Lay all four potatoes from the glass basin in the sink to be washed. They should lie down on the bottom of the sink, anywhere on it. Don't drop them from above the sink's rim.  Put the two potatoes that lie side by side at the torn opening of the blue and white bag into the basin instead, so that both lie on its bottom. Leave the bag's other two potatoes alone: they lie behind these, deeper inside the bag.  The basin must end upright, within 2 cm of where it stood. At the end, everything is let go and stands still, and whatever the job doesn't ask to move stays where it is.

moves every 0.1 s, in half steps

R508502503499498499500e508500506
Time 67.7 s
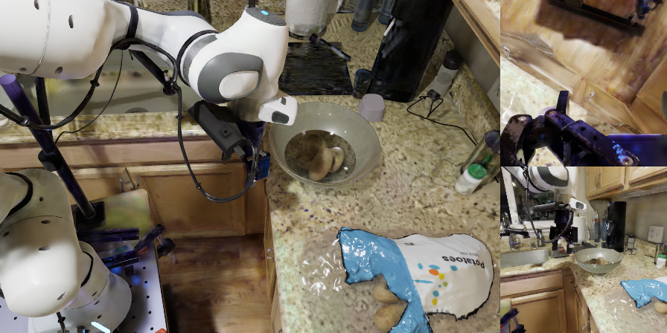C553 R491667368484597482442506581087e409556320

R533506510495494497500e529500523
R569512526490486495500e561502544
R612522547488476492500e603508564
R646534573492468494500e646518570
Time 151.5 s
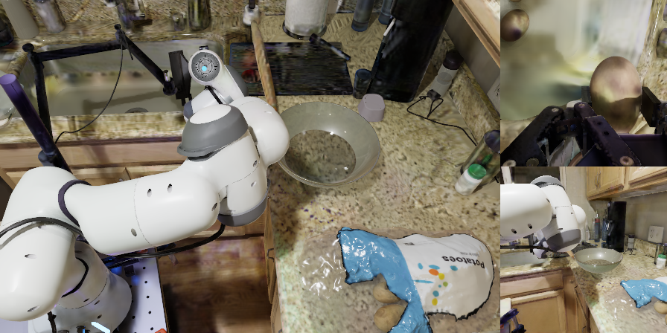C553 R462698498490563577486423562050e489628345

R469472568537476475490
R470464562538472477490
R468458561543468482490e485558543
R465456563545466487490
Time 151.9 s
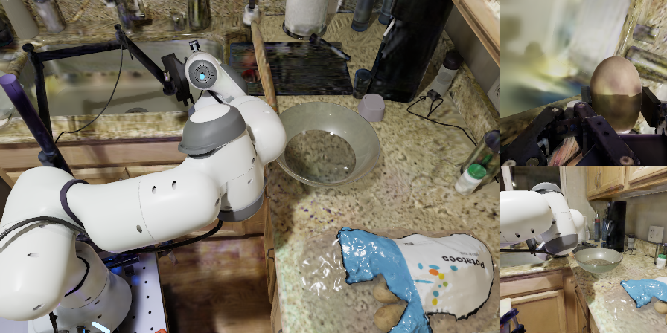C553 R457692503484551585469416545050e488631349

R476474554534476491490
R488494543522486494490
R495506534513494496490
R499508525509496498490
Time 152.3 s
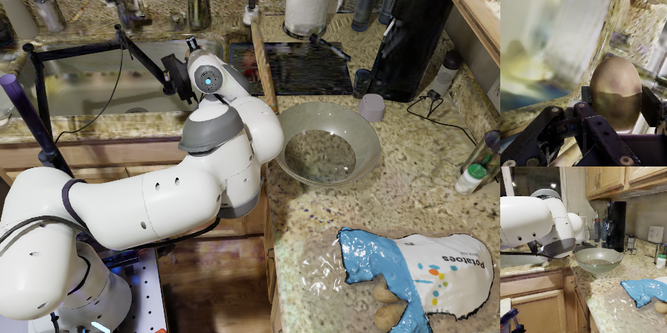C553 R454689507479543587464413534050e487635352

R500508521509498498490
R500508521506498497490
R500508518
R501506516
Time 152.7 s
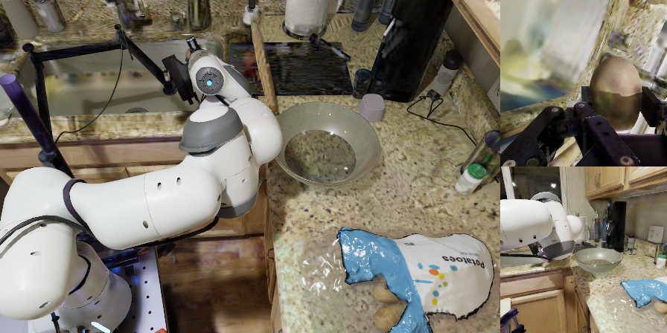C553 R454690509478542588463413532050e486637354

R501504510
hold
hold
R502496496
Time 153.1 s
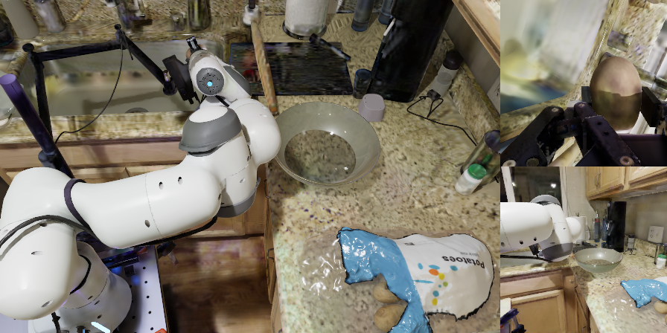C553 R454690510478541589463412531050e485638355

R502496496
R499496496
R499496496
R499498496
R499498496
R499498496
R499498496
R499498496
R499498496
R500498494
R502498496
hold
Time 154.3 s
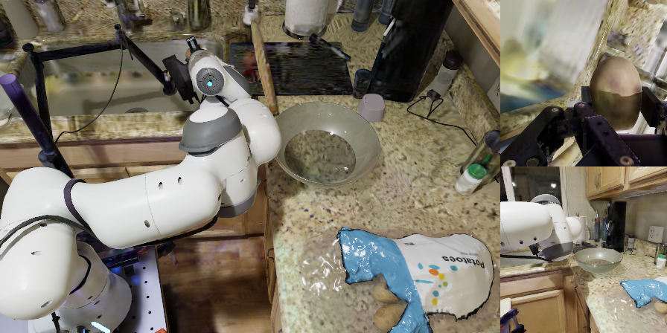C553 R454690510478541588463412531050e486638354

hold
hold
R503506506499502501490e498504504
R508520517493508504490e494508511
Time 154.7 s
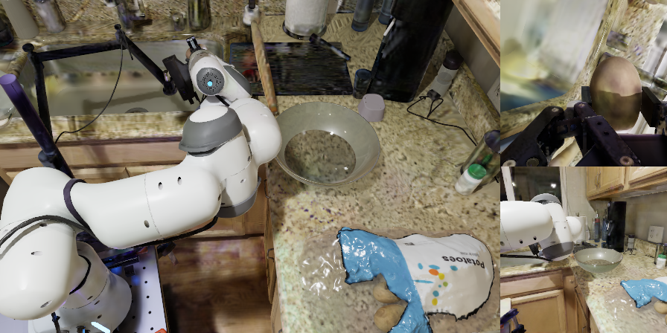C553 R455690509478541588463413532050e486637354

R518542535483518508490e486516523
R524570554472528514490e477524540
R519600566461536519490e464534559
R512630570452540524490e451546574
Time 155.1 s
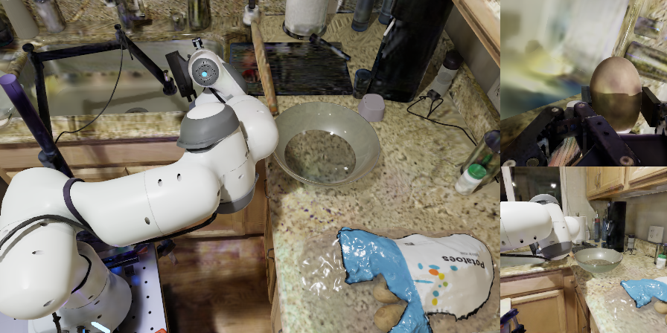C553 R459699514488554583472418549050e484638358

R497662562442544528490e439558585
R478690541433544530490e430568590
R453712513426540534490e422574589
R426720480420536537490e415576587
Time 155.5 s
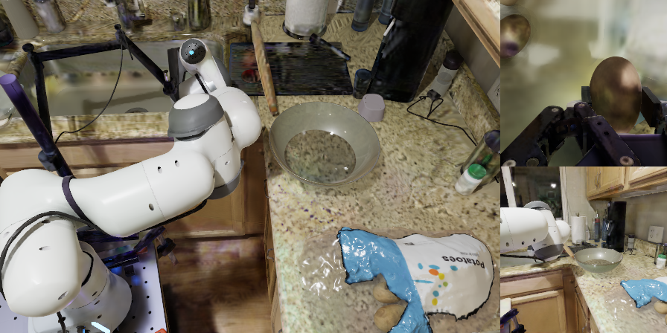C553 R457724517497579561496439579050e476643368

R399718451417530539490e409578582
R375706424414522539490e407576576
R356684403417516539490e404572567
R349658391421510538490e408568559
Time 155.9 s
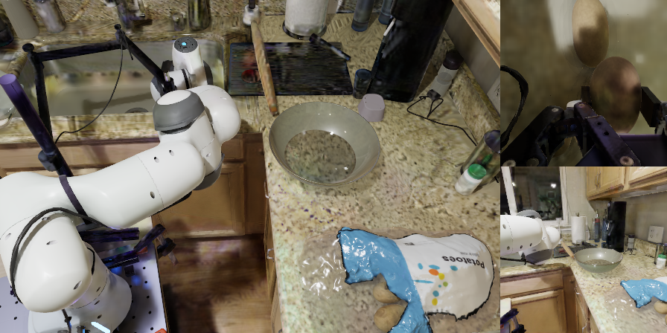C553 R440750504487597523515479597050e465650378

R349628389429506537490e412562549
R364602396439502534490e421556541
R387576413450500528490e432548532
R418556439465498524490e448540523
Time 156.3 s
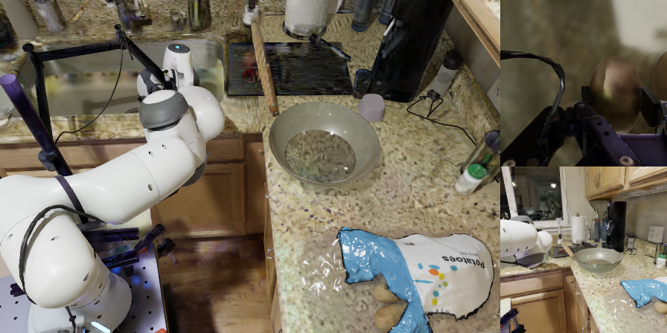C553 R422762490475597494518511598050e457654383

R448542463478498517490e461534513
R467532478488498514490
R474528486492500512490
R475526487494500514490
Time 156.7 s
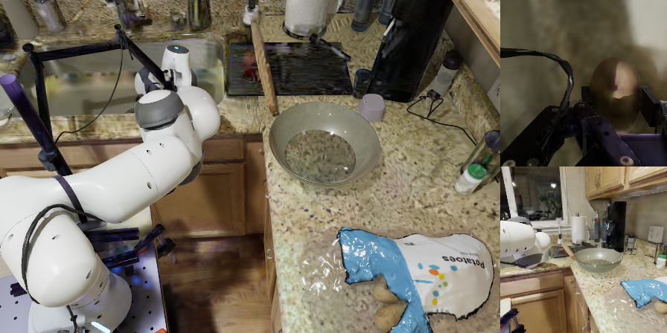C553 R420763488474596490518515597050e455655384

R472526487494500514490
R472526487494498514490
R475526490495498510490
R482520495497500505490
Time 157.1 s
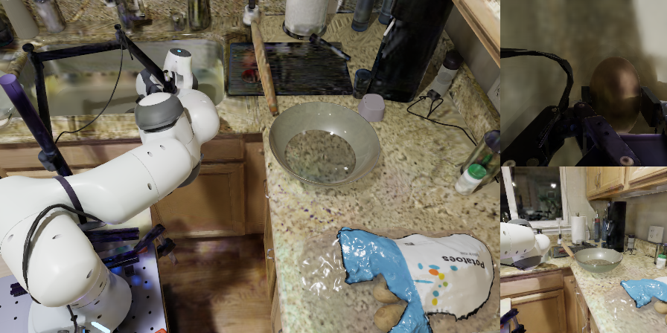C553 R417766486470594487516519597050e454657384

R490510501
hold
R503494503
R506492500
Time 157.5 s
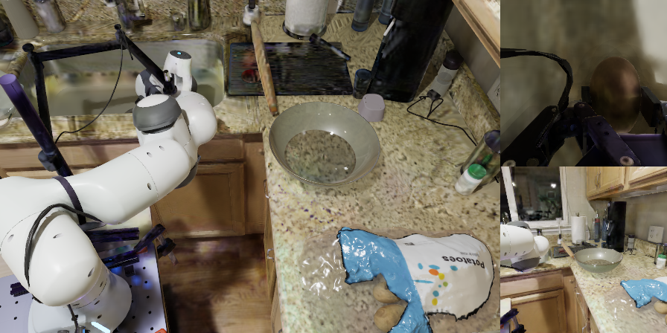C553 R416767487468594487517519597050e452659385

R506494497
R504496496
R504498496
R504496496
R504496496
R504496496
R504498496
R502498496
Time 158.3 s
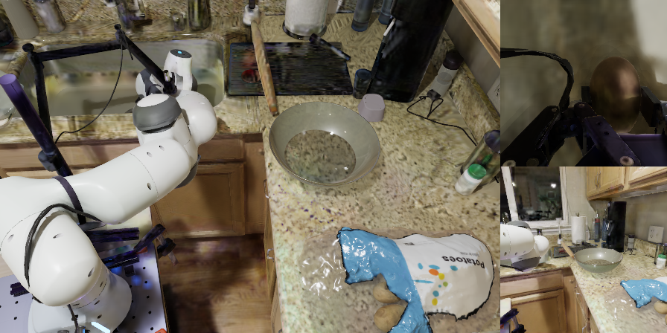C553 R416766487469594487517519597050e452659385

R502500496
R500500494
R500502497
hold
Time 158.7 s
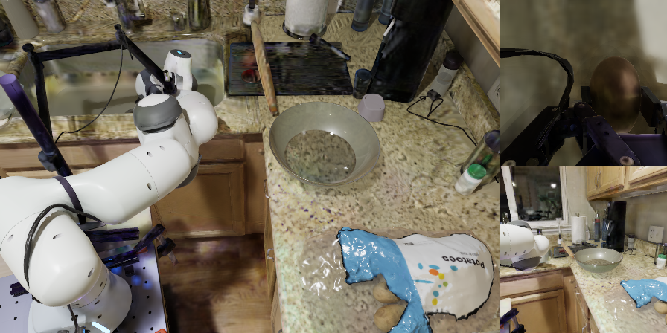C553 R416766486469594486516519597050e452658385

hold
hold
R511488528513502502523
R526478552525502504523
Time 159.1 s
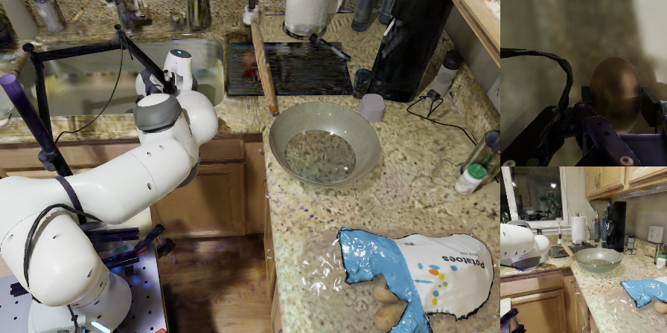C553 R416766486469594487516519597050e453658385

R528476558528502504523
R538470563532502503516e525476491
R540468569537502502506e525474491
R542466570538502501500
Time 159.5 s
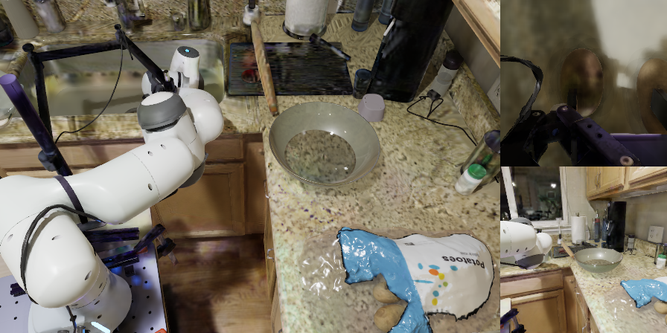C553 R423761497467594504519502598073e457655383

R554452578544502498500
R562440584550502496500
R572428583556502493500e538464482
R578420581557502489500e536458481
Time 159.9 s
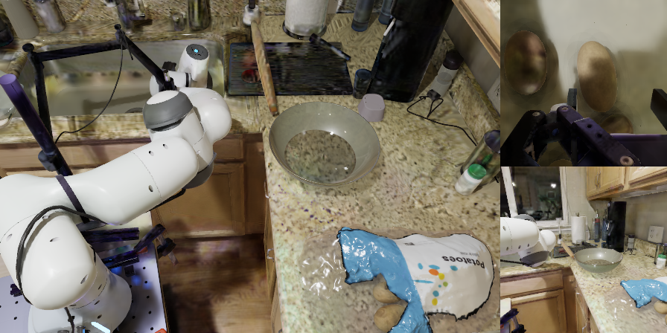C553 R433752510469591528522478595073e461652381

R577412568556500485500
R570400560555500483500
R561390547555496480500
R553382535555494477500
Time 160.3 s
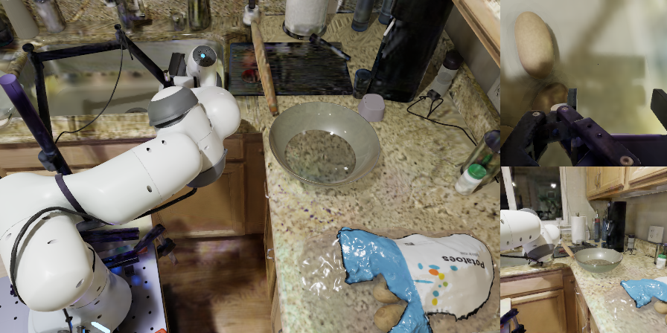C553 R446738519477581553520450584073e467646377

R543374509552492477500e538424471
R534364491552490477500e534406469
R531360456544488480500
R529358428536486481500
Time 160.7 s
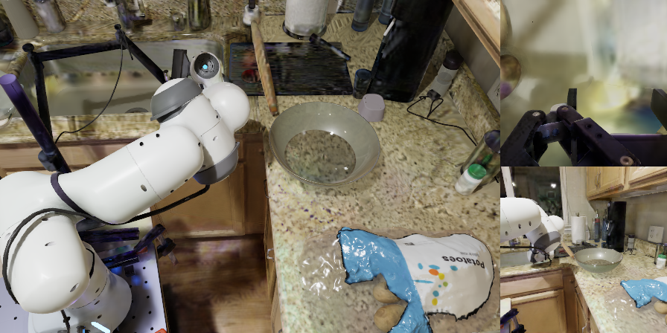C553 R455720518483567573511428569073e473635372

R535368401525486483500
R543378386516488485500
R538400393506492486500
R529416404502494487500
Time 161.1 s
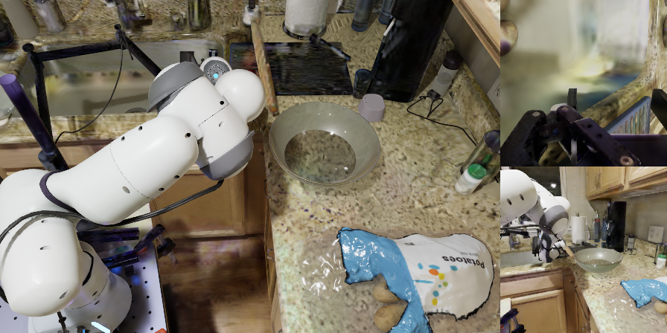C553 R467705503487562578504422563073e478619362

R516428419501494489500
R497444446502494490500
R497448455501494489500e508450449
R505450455498496486500
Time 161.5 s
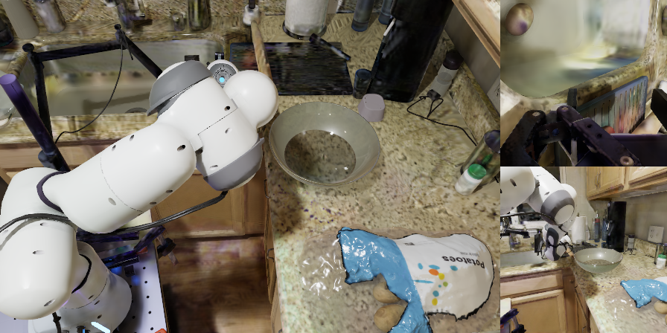C553 R473700491489563577501423564073e482610351

R517446450498498483500
R513448461498498483500
R519448456497498479500
R521450452496498477500
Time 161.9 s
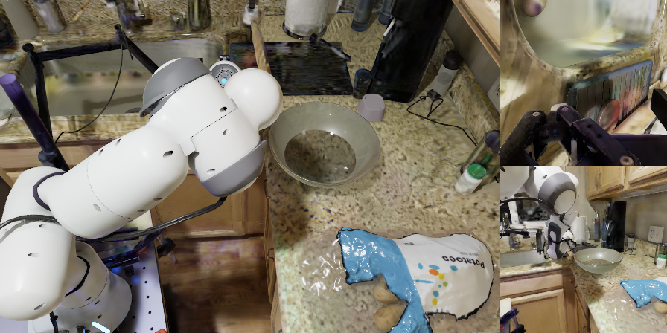C553 R480697482494566575497425566073e482603344

R527450446493498474500
R519452459496498477500
R524452457492498473500
R527454455490498468500
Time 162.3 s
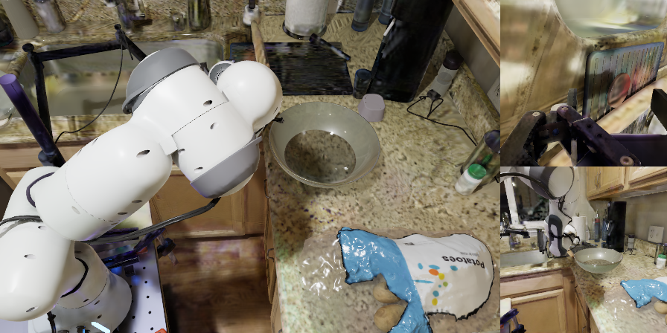C553 R487694472502570571492429570073e479594339

R531454451488498465500e449420476
R522456464492496470500
R525454462490494468500
R530452462488494465500
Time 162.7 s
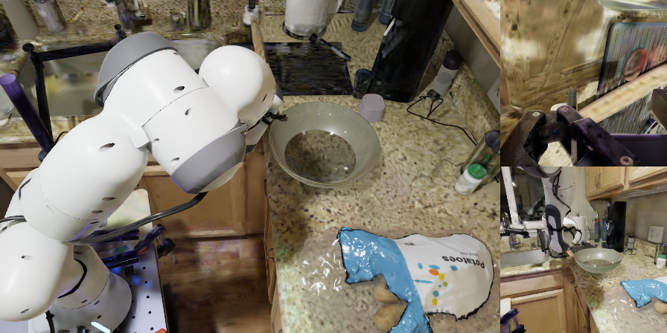C553 R494692463511574567487435575073e474586335

R535450461485494462500
R539444457482494459500
R539436457481496458500
R535434461480496459500
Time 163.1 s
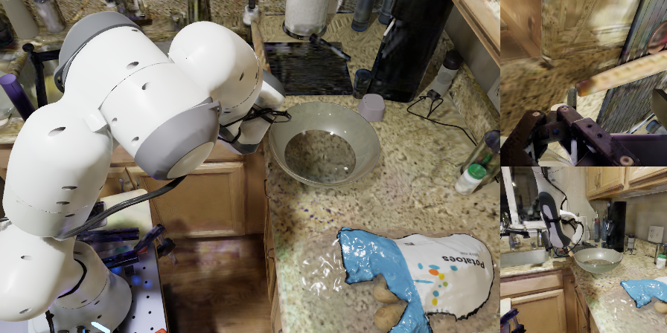C553 R504688452526577558479446581073e464576333

R532432461478498461500
R528434459477500462500
R522436464478500463500
R518440460475500466500
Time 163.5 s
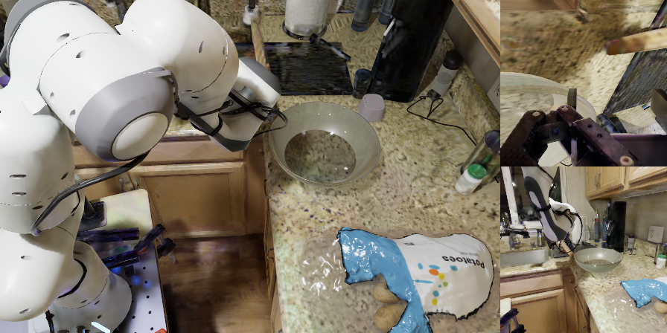C553 R513682441541578547477459588073e452567332

R515444457475502469500
R514448455473502470500
R510454451472500474500
R507460448471500477500
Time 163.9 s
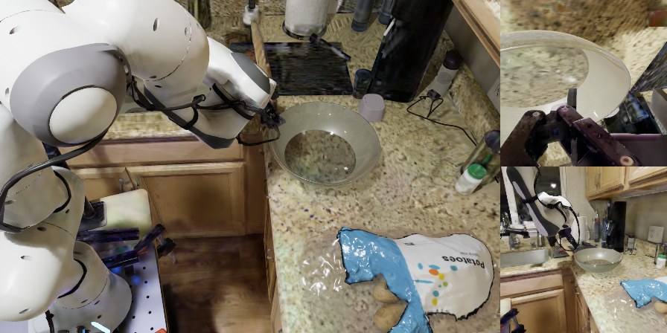C553 R520678428553578532481474595073e441562332

R507464445471500480500
R499470466478496485500
R499474469478496487500
R499478466478494490500
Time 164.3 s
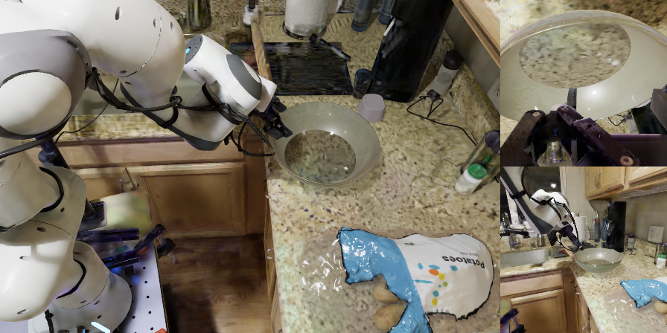C553 R524676415560578518487487598073e432559331

R504480459476496492500
R500480476481492493500
R500480476480490496500
R503482473479490497500
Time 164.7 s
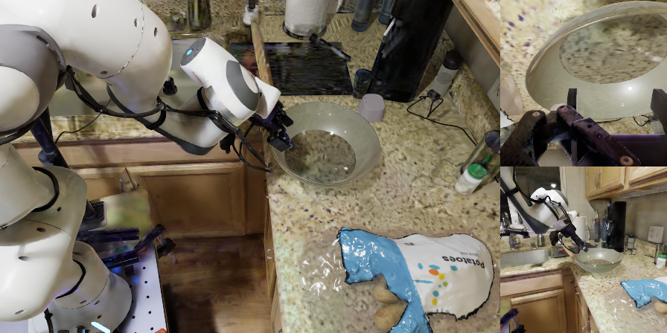C553 R526676404561579509492496600073e427558331

R508484464477490499500
R504484480483488499500
R507486481484486501500
R510486478484484503500
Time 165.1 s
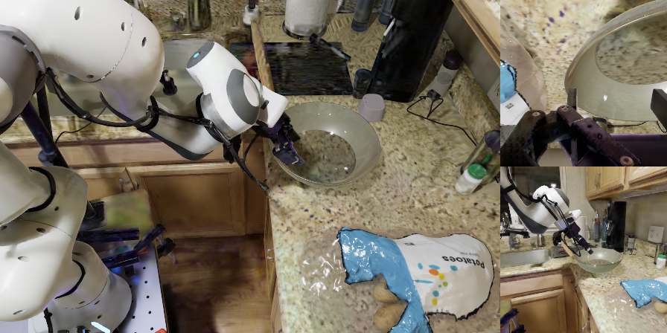C553 R530676390560580498496505600073e423557330

R514488468483484505500
R511488485487482504500
R514488485488480505500
R517490482490478507500
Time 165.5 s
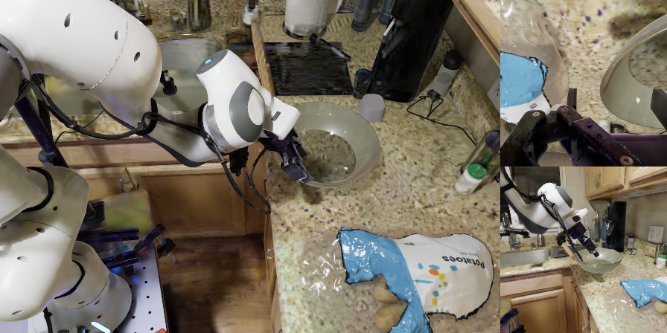C553 R533676378556582492497511599073e421557328

R521490476490478507500
R519490491493478507500
R522492491494476505500
R525494491495474507500
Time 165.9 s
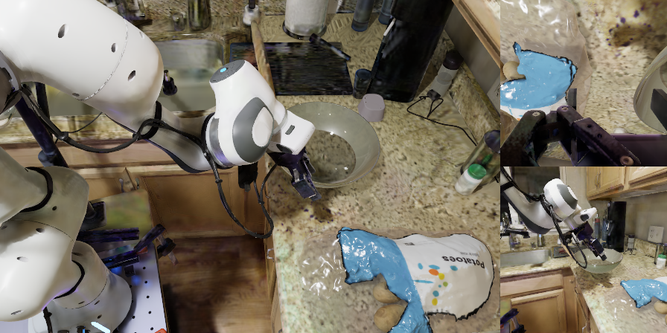C553 R536676366552584489496515599073e421556327

R529494485495474507500
R527494494496476504500
R525496501497476503500
R523498511497476503500
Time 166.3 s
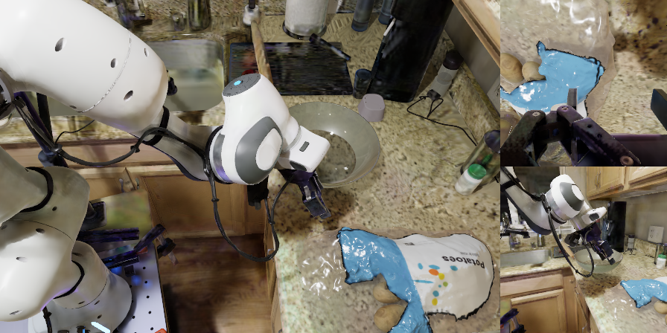C553 R540676355549586488495517598073e422556325

R522500518497474503500
R523500525499476501500
R522500531499476501500
R522500537499476501500
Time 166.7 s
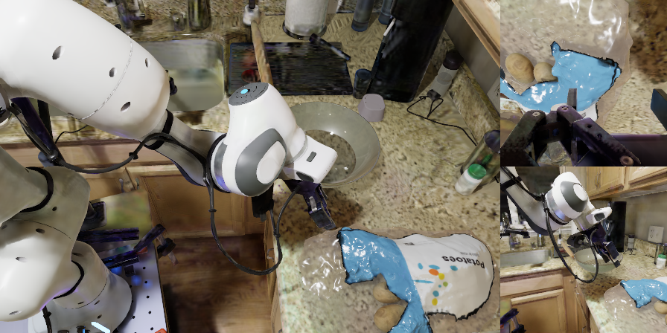C553 R541676349548587487493519598073e422556324

R520502541500476500500
R520502544501476501500
R520504544501476501500
R523504544500478500500
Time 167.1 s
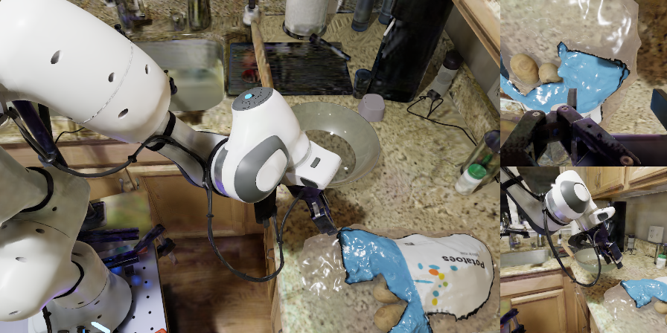C553 R542676346547587487492519598073e422556324

R522502548500478500500
R521502554500478500500
R520502558500476500500
R519500561500478500500
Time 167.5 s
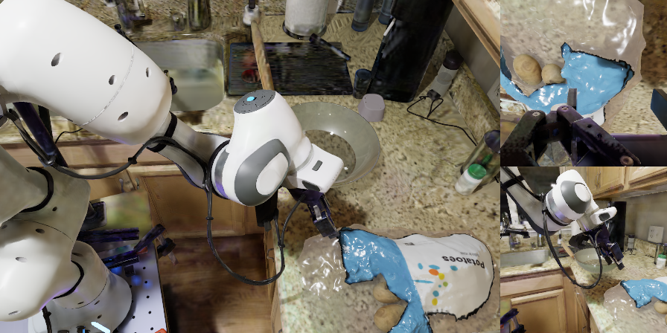C553 R542677344547588487492519598073e423556323

R519500561501478499500
R519500561501478499500
R518502556500482500500
R515502543500488500500
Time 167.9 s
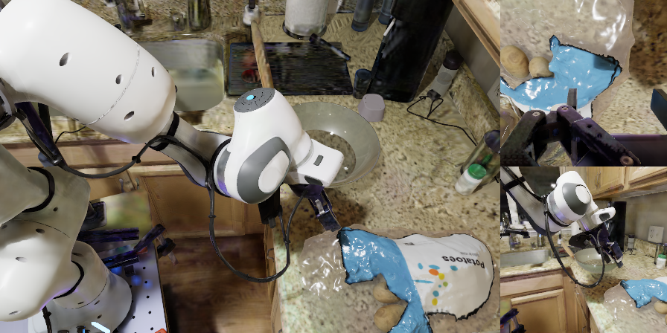C553 R543677350548587491485519597073e424556323

R513500529500494500500
R509500510
R504498499
R500498494
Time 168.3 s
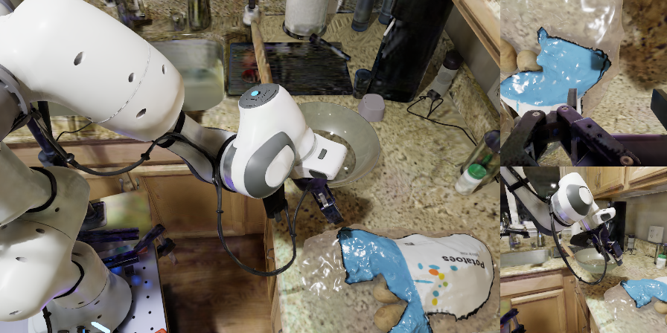C553 R545677353548587492482518597073e427557324

R498498491
R496498493
R496498493
R496498493
R496498493
R496498493
R496498493
R496498493
R496498493
R496498496
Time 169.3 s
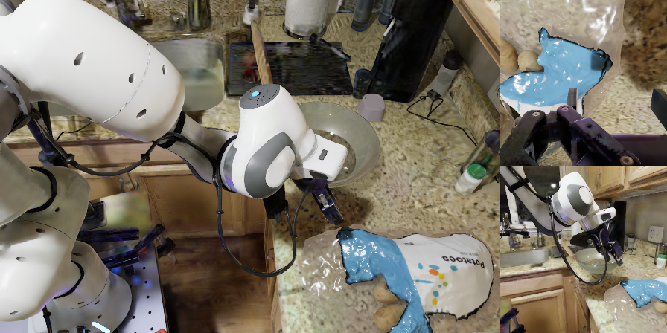C553 R545677352548588492483518597073e427557324

R496498496
R496498498
R496498498
hold
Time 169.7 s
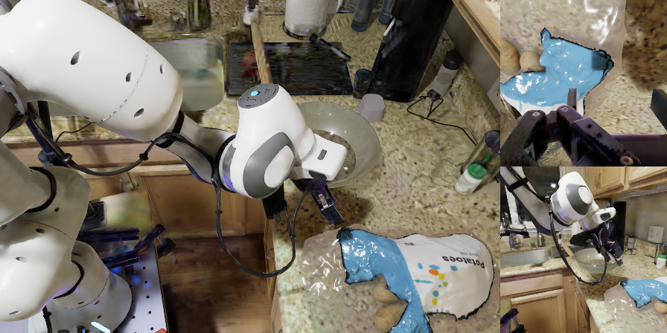C553 R544677352548587492483519597073e426557324

hold
hold
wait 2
R511510474499498501500
R523518447497496503500
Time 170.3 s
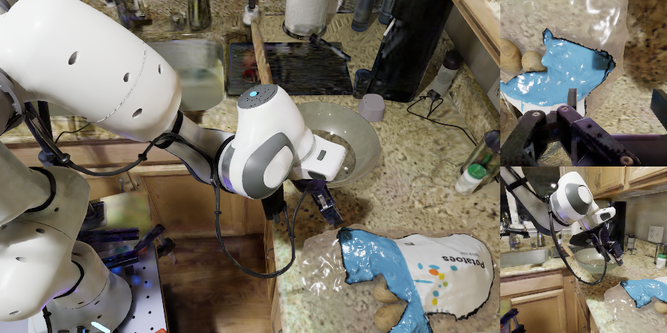C553 R544677350548587491483519597073e426557323

R528524435498496504500
R535530425497492505500
R539536427500490506500
R542536436500488506500
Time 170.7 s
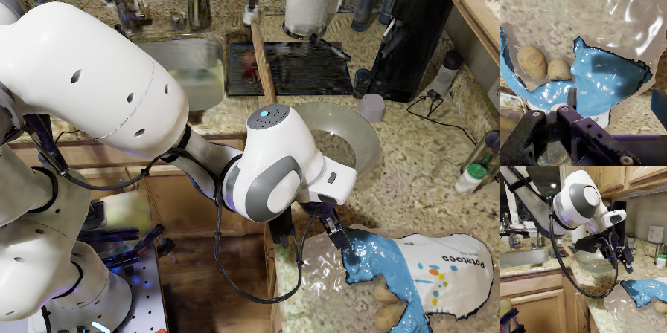C553 R547679337546588488483522596073e429557321

R547536436501488504500
R553536433503488506500
R554534438503490506500
R557536435503490506500
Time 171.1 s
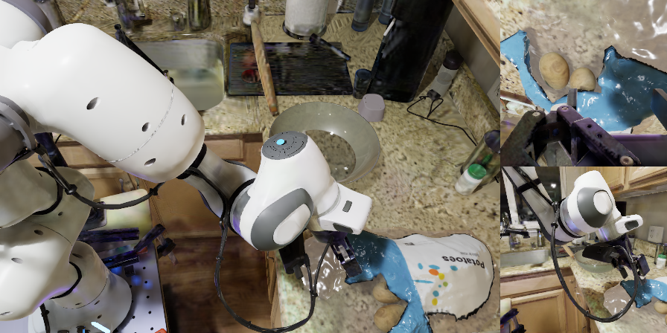C553 R551683325543589487479524595073e434558319

R557536438501490504500
R556534442503490503500
R547528460504492502500
R544526468504494502500
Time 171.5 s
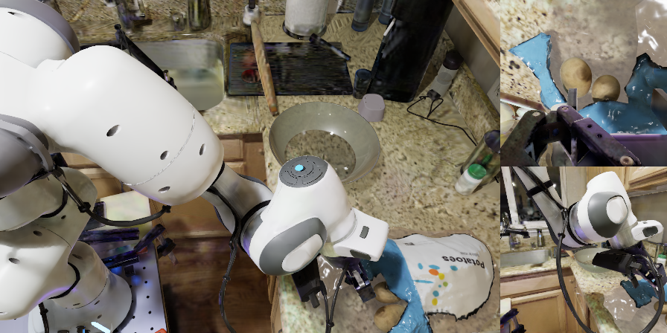C553 R555686315541590486476525594073e440560316

R541522474504494502500
R538520477504494502500
R537520478504494502500
R535518482504494502500
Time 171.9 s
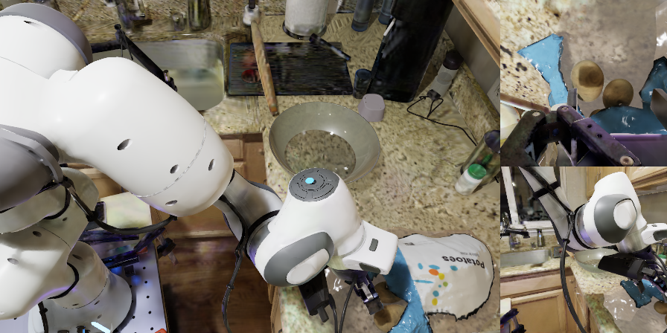C553 R557688310540591486475525594073e442561314

R533518486504494499500
R532518490504494499500
R530516492504494499500
R529516490504494499500
